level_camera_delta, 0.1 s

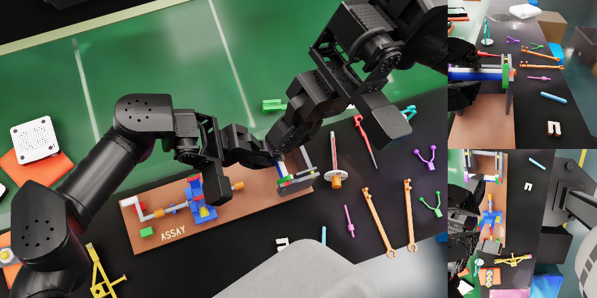R 93 748 226, -33 88 -33, -83 -44 -35, 21. L 113 987 275, 74 67 -2, -66 72 -23, 19. Camera 1142, 0 96 29, 100 0 0

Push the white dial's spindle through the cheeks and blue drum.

R500500500500500500501 L500504500500500500486
